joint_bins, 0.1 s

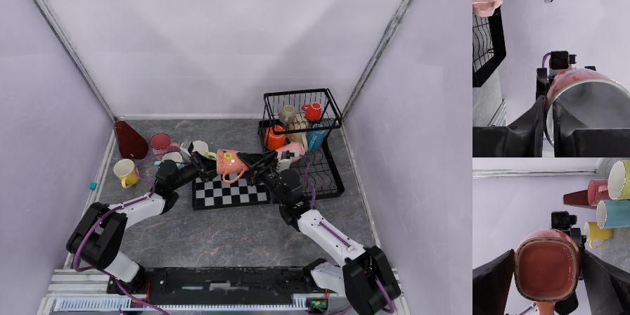R joints 28 72 38 31 -7 90, 336 -60 275, 82 58 -4, -3 -2 -100, 70. L joints -27 94 44 51 32 -91, 342 3 238, 52 -85 2, 1 3 100, 8. Camera -94 -40 981, 53 0 -85, 0 -100 0

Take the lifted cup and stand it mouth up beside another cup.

128 128 128 127 128 128 254 128 128 128 128 128 128 0
